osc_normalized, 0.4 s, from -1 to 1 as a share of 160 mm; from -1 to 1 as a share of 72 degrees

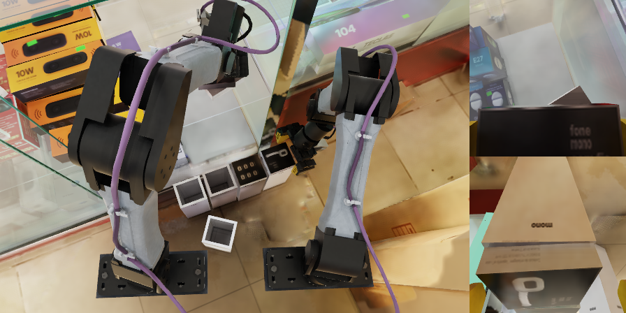R 323 -177 230, -13 34 -93, -94 -35 1, 92. L 457 33 514, 56 4 -83, 5 -100 -1, 93. Camera 2 16 1156, 33 -3 -94, -4 -100 2

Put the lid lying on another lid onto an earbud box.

[-0.004, 0.000, 0.108, -0.001, -0.010, -0.004, -1.00, 0.000, 0.000, -0.001, 0.000, 0.000, 0.000, -1.00]
